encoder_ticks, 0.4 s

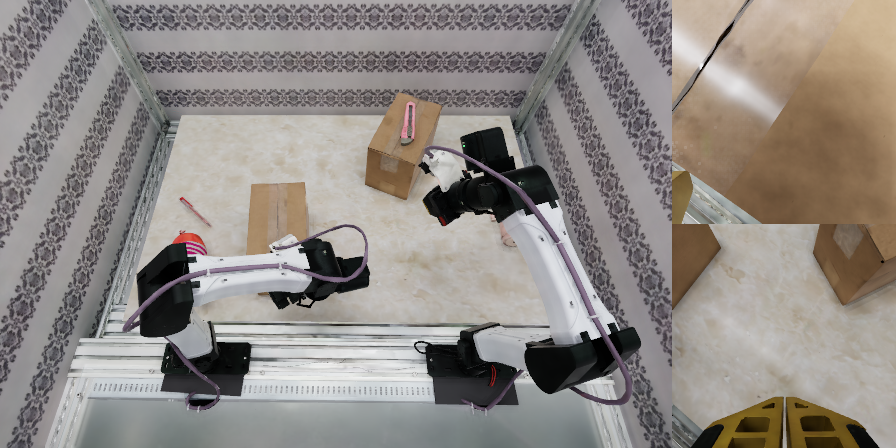R joints 17 70 82 -70 -12 -18, 263 -191 274, 44 35 -83, 62 -79 0, 0. L joints -69 95 71 -77 -29 -111, 155 95 119, 41 32 -85, 60 -80 -1, 90. Camera -173 -6 934, 50 1 -87, 1 -100 -1
2237,2848,2983,1255,1909,1840,0,1261,3130,2854,1170,1718,789,90

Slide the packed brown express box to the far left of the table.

2237,2848,2983,1255,1909,1840,0,1390,3177,2892,1221,1709,877,90
